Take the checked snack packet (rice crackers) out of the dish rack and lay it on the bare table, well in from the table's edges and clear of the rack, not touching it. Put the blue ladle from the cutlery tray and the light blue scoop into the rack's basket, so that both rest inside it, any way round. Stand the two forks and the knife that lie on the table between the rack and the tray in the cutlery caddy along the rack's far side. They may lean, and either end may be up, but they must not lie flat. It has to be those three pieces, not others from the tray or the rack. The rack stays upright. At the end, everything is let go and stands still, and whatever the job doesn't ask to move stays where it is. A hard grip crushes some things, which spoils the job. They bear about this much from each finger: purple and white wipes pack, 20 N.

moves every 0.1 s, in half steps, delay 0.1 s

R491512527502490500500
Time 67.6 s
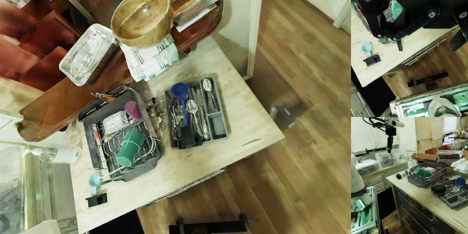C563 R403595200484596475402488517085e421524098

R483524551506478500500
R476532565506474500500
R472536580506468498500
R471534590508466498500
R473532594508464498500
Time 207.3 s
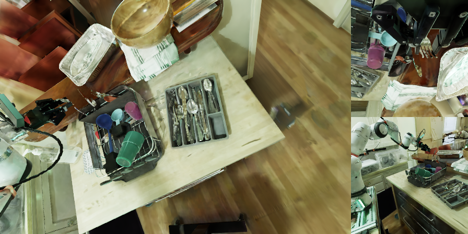C563 R332619319550553569571521432026e373557183

R502540496
R502536496
R502532494
R502528496
R504526496
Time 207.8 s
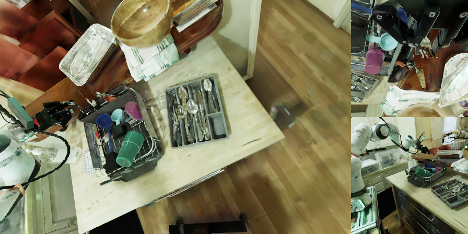C563 R332626319550553569571521432026e372560184

R504520496
R504520496
R504520496
R504522496
R504520496
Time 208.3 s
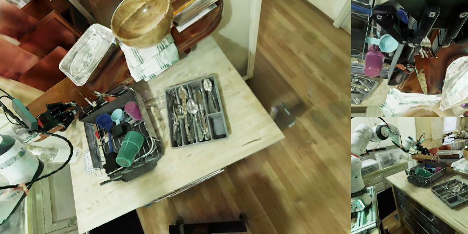C563 R332629319550553569571521432026e371561184

R504514496
R504510496
R504506496504504504514
R504504496504504504514
R504504496502502502515
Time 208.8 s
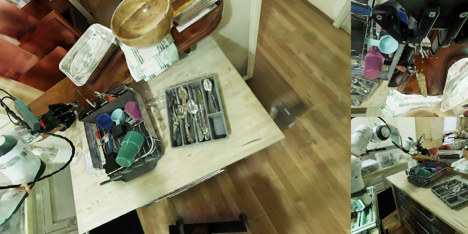C563 R332631319550553569570522432029e371562185

R504504496502502500509
R504504496
R502504496
R502502496
hold
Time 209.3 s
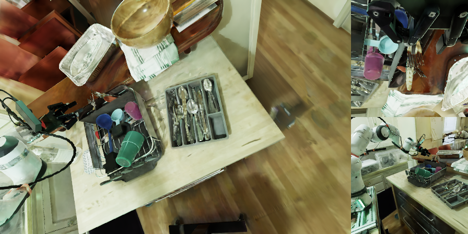C563 R332632319550552569569523432041e371562184

hold
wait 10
R489480479
R478464459
R470434430498500500540
R469410408498502500540
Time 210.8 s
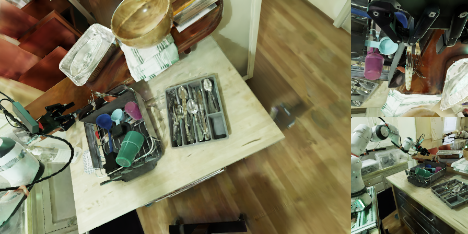C563 R330629317550552570570523433042e371559182

R478392393498502500540
R488386389496502502533
R502394396496502502525
R513406405496502502516
R516444433494502500508
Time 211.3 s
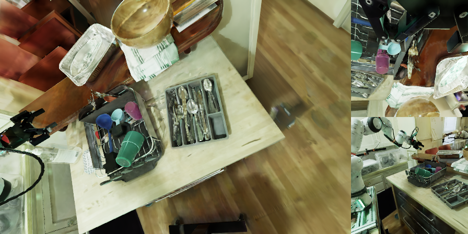C563 R324608301550550571570524433081e373546172

R516476459494502500500
R511502479494502500500
R507512490494502498500
R502512494
R500508496
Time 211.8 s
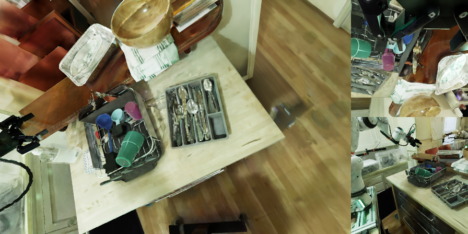C563 R326602294550551570570524433085e377539167

R498504498
R498504500
R498502500
hold
R498500504
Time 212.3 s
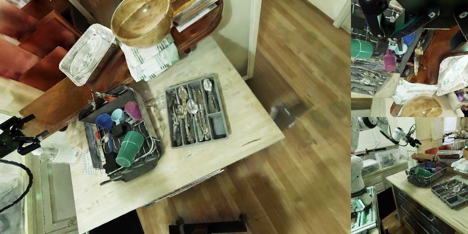C563 R326603293551551569570523432085e377539167

R498498506
R496498506
R496498504
R496500502
R496502502
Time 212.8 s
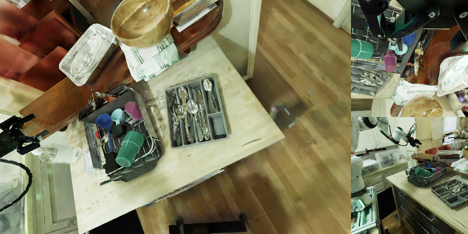C563 R327603294550552569570523432085e377539167

R498502502
R498504502
R498502502
hold
hold
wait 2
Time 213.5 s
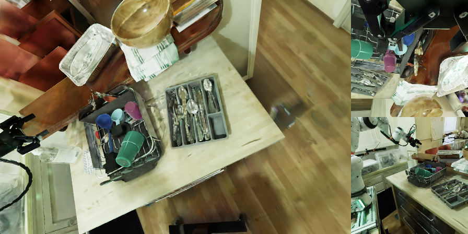C563 R326603294551552569570522432085e377540167

hold
hold
hold
hold
hold
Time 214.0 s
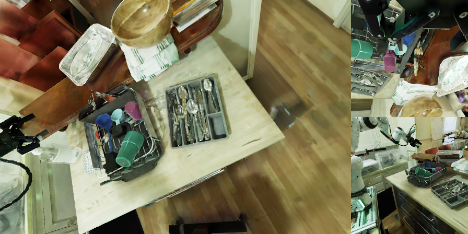C563 R326603294550552569570522432085e377540167

hold
hold
hold
hold
hold
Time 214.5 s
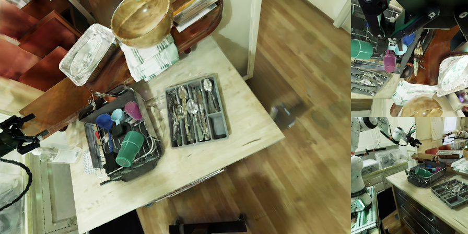C563 R326603294550552569570522432085e377540167

hold
hold
hold
hold
hold
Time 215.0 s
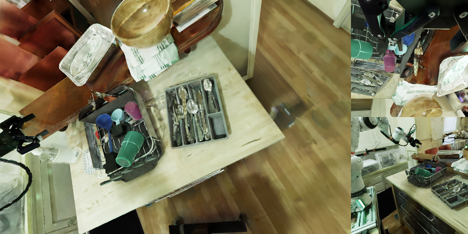C563 R326603294550552569570522432085e377540167

done
